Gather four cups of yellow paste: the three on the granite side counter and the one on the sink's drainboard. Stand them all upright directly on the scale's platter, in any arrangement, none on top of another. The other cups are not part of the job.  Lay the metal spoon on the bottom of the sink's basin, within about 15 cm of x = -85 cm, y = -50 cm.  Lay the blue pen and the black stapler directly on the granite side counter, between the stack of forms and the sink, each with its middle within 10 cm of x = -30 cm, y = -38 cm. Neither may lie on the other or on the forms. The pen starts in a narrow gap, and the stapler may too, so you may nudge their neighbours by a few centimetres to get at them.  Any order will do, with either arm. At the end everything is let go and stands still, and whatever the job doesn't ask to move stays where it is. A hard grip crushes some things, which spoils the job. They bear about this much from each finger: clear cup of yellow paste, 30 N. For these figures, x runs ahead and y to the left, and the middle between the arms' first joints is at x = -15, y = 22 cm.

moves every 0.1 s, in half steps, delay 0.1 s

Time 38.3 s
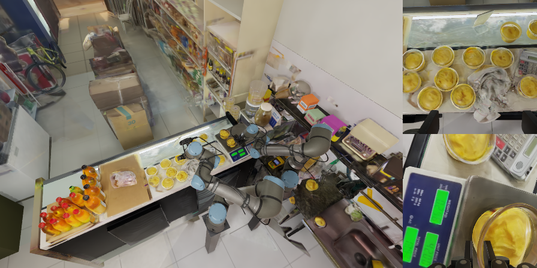C550 R574845508472594522434465566015 L472781435480588543591501542088

R505478495
R506476493
R505478495
R505480495
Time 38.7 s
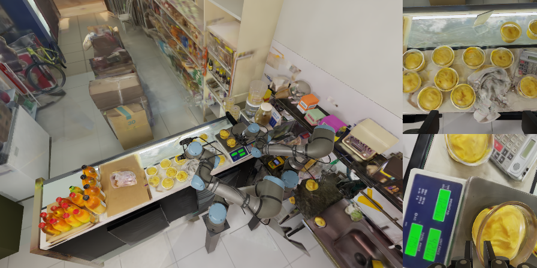C550 R575841507472594522434465566015 L472781435480588543591501542088

R507478496
R505478495
R503488497
hold
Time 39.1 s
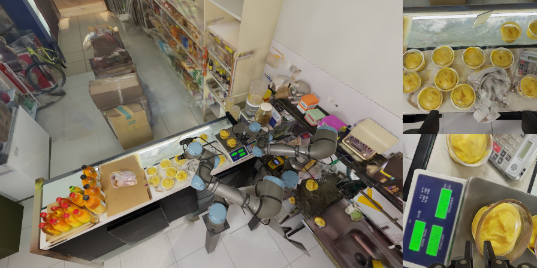C550 R576838506472594522434465566015 L472781435480588543591501542088

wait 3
R507502504
R523506514501500498500
R550514530
R579520544501502496500
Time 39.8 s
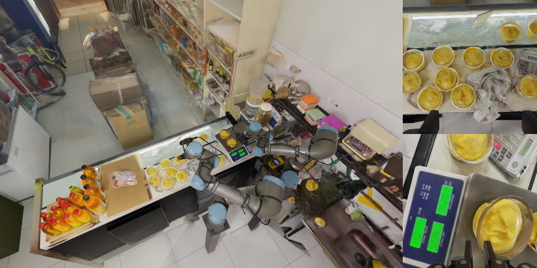C550 R580838508473594522434465566015 L472781435480588543591501542088

R608528554502502494500
R633532559502502492500
R659538557502500492500
R679540552502502492500
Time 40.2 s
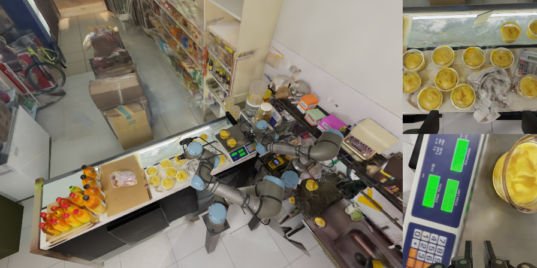C550 R603844519477594524433467567015 L472781435480588543591501542088

R696544540500502492500
R709546523500502494500
R721550504500502494500
R723550481500502494500
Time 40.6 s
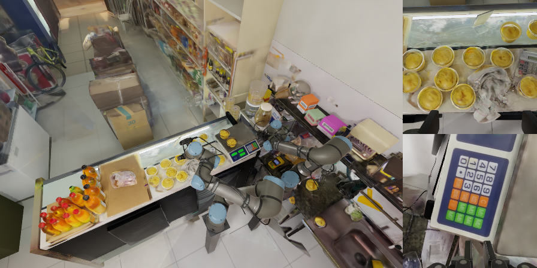C550 R640852524482595524433470567015 L472781435480588543591501542088

R720550460500502492500
R712548437500502494500
R701548415502502494500
R685546399
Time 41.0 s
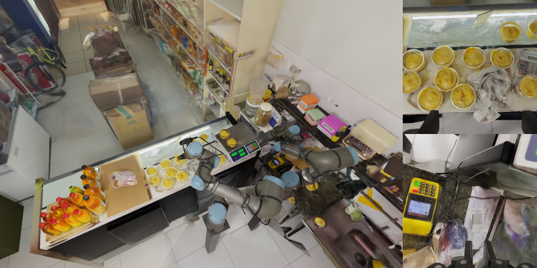C550 R680861514487596524432473569015 L472781435480588543591501542088

R666544383503502497500
R645542376501502496500
R622540369503504495500
R601536372
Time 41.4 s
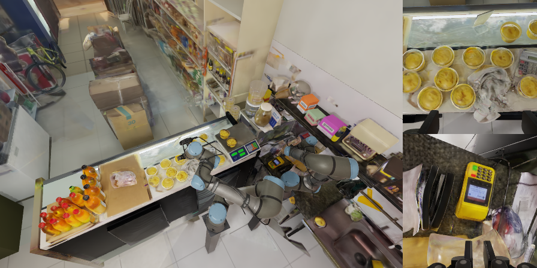C550 R708869492490596526433474569015 L472781435480588543591501542088

R579532374503502497500
R560528384503502497500
R545524394
R532520411503502497500
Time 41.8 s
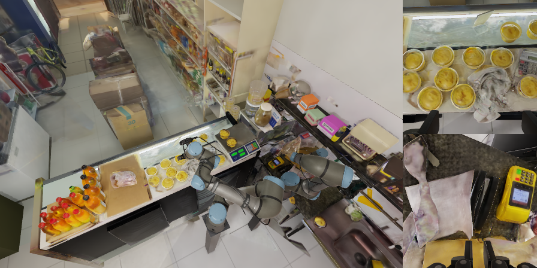C550 R720874470492596528433474570015 L472781435480588543591501542088

R521516429
R512512447
R506508469
R502504486
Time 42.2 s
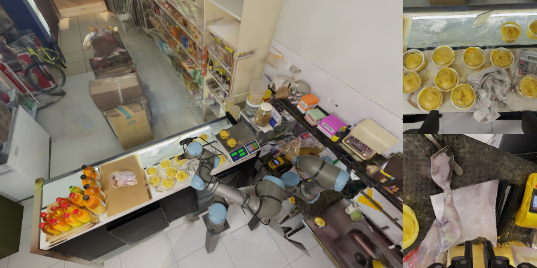C550 R723877460493596528433475570015 L472781435480588543591501542088

R499502496
hold
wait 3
R503502497502504501500
R517510492503512503500
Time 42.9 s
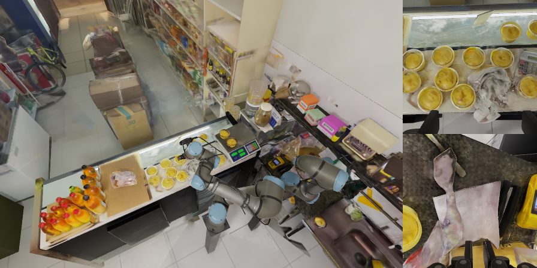C550 R723877459493596529433474570015 L472781435480588543591501542088

R537520485504524507500
R557534474507534512500
R573544462508544515500
R581558445510550517500
